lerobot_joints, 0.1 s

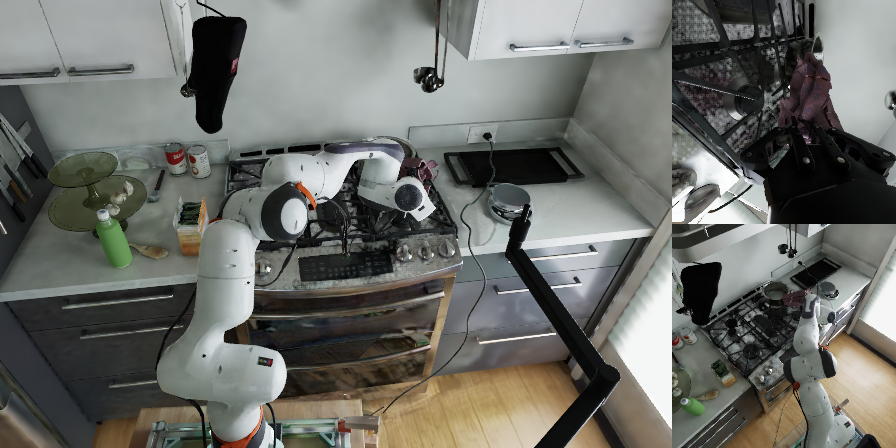R joints -7 38 -38 -90 104 146 -7, 701 -479 172, 84 -18 -51, 49 -13 86, 19. Camera -508 -210 1044, 76 -2 -65, -2 -100 0
{"j1.pos": -6.7, "j2.pos": 37.7, "j3.pos": -38.0, "j4.pos": -89.9, "j5.pos": 104.0, "j6.pos": 145.5, "j7.pos": -7.0, "grip.pos": 21}

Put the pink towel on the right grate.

{"j1.pos": -6.5, "j2.pos": 37.5, "j3.pos": -37.3, "j4.pos": -93.5, "j5.pos": 110.7, "j6.pos": 146.8, "j7.pos": -15.1, "grip.pos": 0}
